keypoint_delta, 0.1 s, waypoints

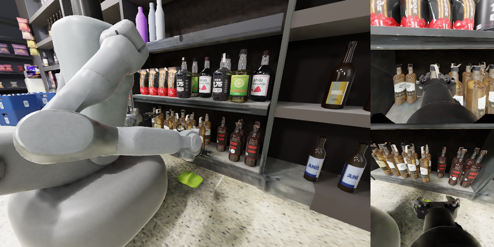R 89 390 688, 27 59 76, 95 -3 -32, 97. L -237 273 1214, 63 -1 77, 77 0 -63, 28. Camera 517, 0 29 96, 100 0 0

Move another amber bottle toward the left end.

L500499500479497519523497483
